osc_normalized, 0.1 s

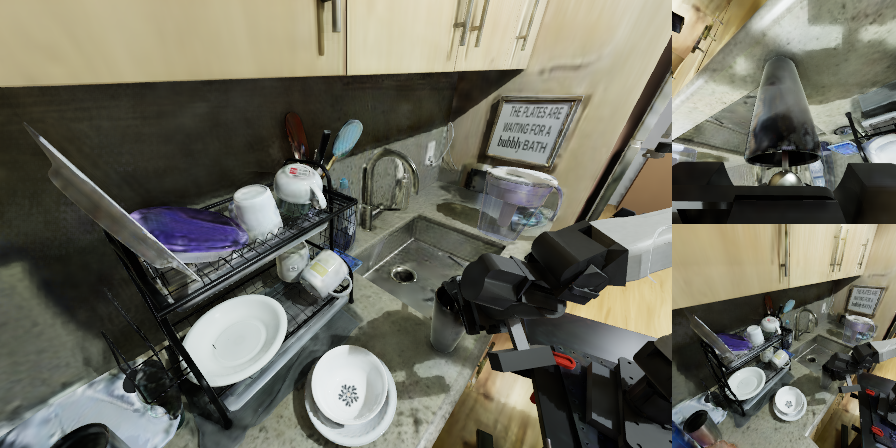R 346 74 342, 50 -36 -79, 64 77 5, 39. Camera 276 534 730, 57 -64 -51, -75 -66 -2

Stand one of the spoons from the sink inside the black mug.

[0.001, -0.001, 0.002, 0.000, 0.000, 0.000, 0.08]
